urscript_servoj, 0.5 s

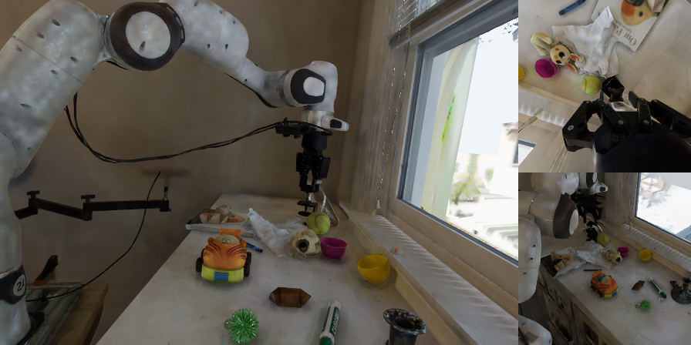R joints 9 31 13 -75 -7 105 13, 676 215 117, -2 -1 -100, -16 99 -1, 61. Camera 329 -562 266, 24 96 -14, 97 -23 8
servoj([0.1494, 0.5478, 0.2197, -1.3040, -0.1263, 1.8376, 0.2239])
rq_move(77)

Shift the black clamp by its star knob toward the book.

servoj([0.1404, 0.5285, 0.2283, -1.3521, -0.1316, 1.8833, 0.1891])
rq_move(93)
